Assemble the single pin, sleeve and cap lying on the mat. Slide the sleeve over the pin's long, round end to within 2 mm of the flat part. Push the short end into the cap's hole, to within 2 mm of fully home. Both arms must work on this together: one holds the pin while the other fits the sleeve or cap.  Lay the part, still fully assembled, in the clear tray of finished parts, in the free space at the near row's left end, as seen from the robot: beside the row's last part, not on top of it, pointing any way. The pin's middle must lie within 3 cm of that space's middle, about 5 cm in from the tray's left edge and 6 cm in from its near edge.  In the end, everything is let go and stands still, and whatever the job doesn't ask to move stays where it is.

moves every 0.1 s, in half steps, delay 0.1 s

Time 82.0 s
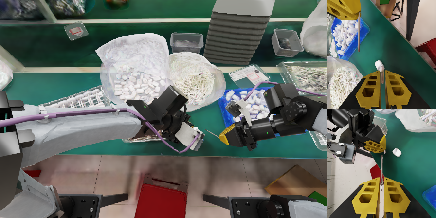C561 R544616290425566500551557565004 L522629299564576508451549428005

R484504503502498508497 L523422523521510477500
R486504503502498508497 L521426521519508479500
R486504501502496508497 L519426521517508479500
R486504501502496508497 L519426521517506479500
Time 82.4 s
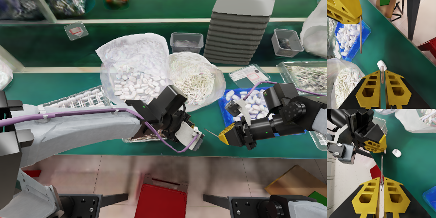C561 R543616290425566501550557565004 L523627300566575508450551430005

R488506499500498506497 L519434519515504481500
R492508498 L517454513511504487500
R496508498 L512476507506502494500
R500504500 L508490506
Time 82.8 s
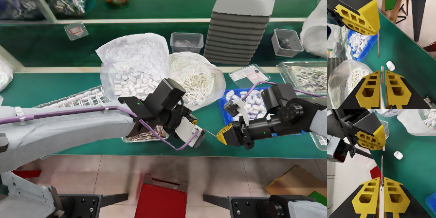C561 R542617290423564501548557566004 L524620301571569511453559434005

R500502498 L506494506
L504498504
L502502502
L500504502
